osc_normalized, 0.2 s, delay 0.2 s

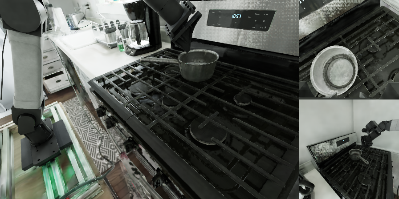R 510 -148 187, 64 -27 -72, -53 -83 -16, 43. Camera 126 -495 365, 42 68 -60, 79 -60 -13

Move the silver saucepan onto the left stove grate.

[0.035, -0.029, -0.024, 0.008, 0.009, -0.034, -0.12]
